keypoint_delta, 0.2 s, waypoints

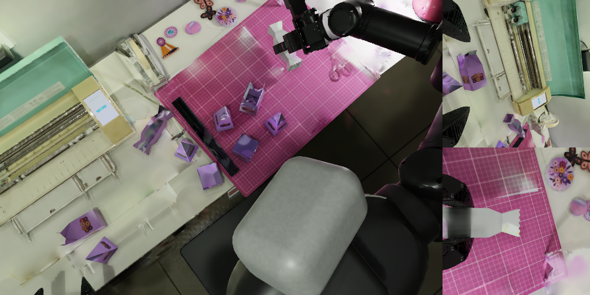R 202 1075 541, -14 94 31, 91 -1 41, 38. L -366 891 -136, -21 56 80, 97 1 25, 92. Camera 1130, 0 98 19, 100 0 0

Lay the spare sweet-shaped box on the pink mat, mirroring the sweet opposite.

R499494501532500516464500484
